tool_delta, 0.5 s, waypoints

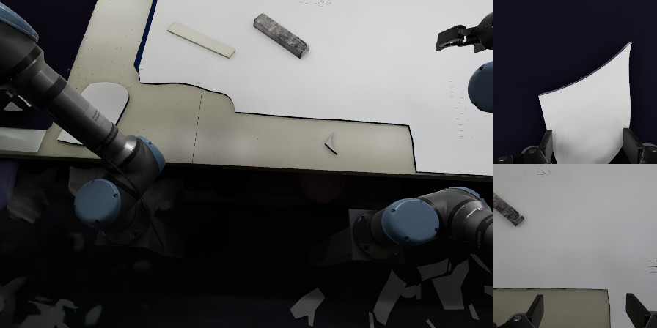R 512 529 529, 3 87 48, 100 0 -6, 88. L -829 943 635, 1 100 -1, 80 -1 -60, 74. Camera 955, 2 92 39, 100 -2 0

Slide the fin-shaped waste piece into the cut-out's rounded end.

L500498495501500500500
